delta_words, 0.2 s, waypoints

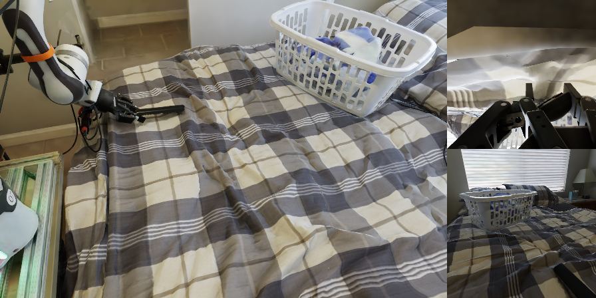R -278 669 827, 76 61 22, -28 1 96, 39. Camera 779, 2 71 71, 100 -2 0

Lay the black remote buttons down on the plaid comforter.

R left 3 down 13 near 1 cw 1 tipleft 1 close 36
